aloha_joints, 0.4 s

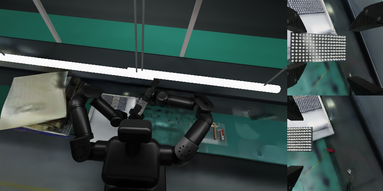R joints -90 -41 95 -118 -164 -16 -73, 452 -54 169, 24 14 -96, -40 -89 -23, 95. L joints -110 21 -140 -137 121 -21 70, 380 6 106, 64 -11 -76, -39 -90 -20, 68. Camera -147 -40 1260, 52 0 -86, 5 -100 2
[-1.926, 0.373, -2.440, -2.400, 2.117, -0.363, 1.228, 0.63, -1.567, -0.724, 1.654, -2.052, -2.857, -0.285, -1.274, 0.88]

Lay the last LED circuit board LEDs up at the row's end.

[-1.919, 0.449, -2.425, -2.355, 2.225, -0.340, 1.130, 0.52, -1.582, -0.777, 1.619, -2.102, -2.871, -0.272, -1.310, 0.88]
